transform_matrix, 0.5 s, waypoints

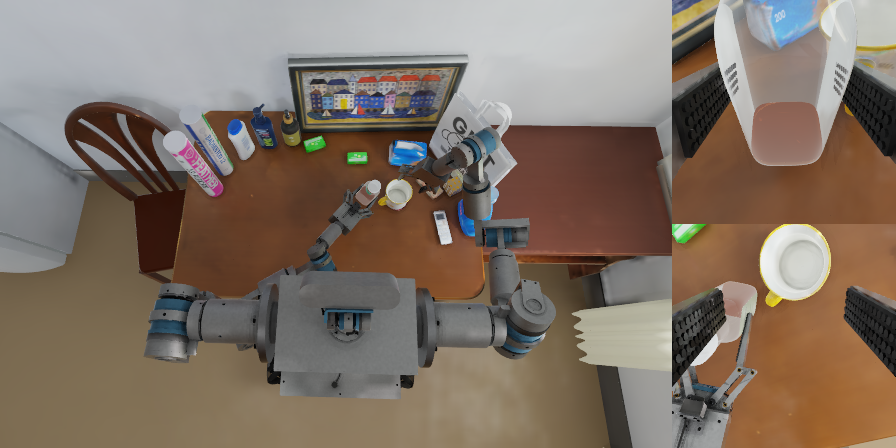R 465 -216 261, 21 16 -96, -44 -87 -24, 74. L 490 -86 114, 74 -49 -46, -63 -74 -22, 62. Camera -37 13 1406, 30 1 -95, 2 -100 -1
right matrix: 0.874 -0.437 0.213 0.465 -0.473 -0.866 0.162 -0.216 0.113 -0.242 -0.964 0.261; gripper: 0.074
left matrix: 0.230 -0.632 0.740 0.490 -0.452 -0.743 -0.494 -0.086 0.862 -0.221 -0.456 0.114; gripper: 0.062

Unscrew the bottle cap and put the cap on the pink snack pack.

right matrix: 0.613 -0.765 0.197 0.462 -0.789 -0.603 0.112 -0.097 0.033 -0.224 -0.974 0.267; gripper: 0.075
left matrix: 0.228 -0.631 0.742 0.490 -0.455 -0.742 -0.492 -0.089 0.861 -0.226 -0.456 0.117; gripper: 0.021
